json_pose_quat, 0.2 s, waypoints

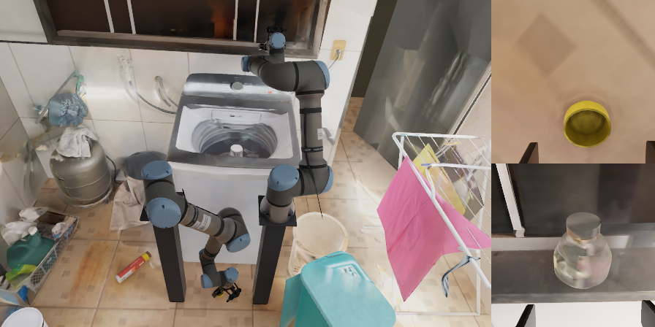R 909 -237 1184, 85 0 -53, 0 -100 1, 87. L 10 -11 68, 18 19 -96, -71 70 0, 87. Camera -937 -41 1996, 73 -4 -68, 0 -100 6
{"right": {"position": [0.909, -0.237, 1.184], "rotation": [0.003, 0.873, 0.003, 0.487], "gripper": 0.087}, "left": {"position": [0.010, -0.011, 0.068], "rotation": [0.123, -0.384, 0.914, 0.051], "gripper": 0.087}}

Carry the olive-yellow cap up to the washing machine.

{"right": {"rotation": [0.003, 0.873, 0.002, 0.487], "gripper": 0.088}, "left": {"position": [0.014, -0.009, 0.046], "rotation": [0.123, -0.383, 0.914, 0.051]}}
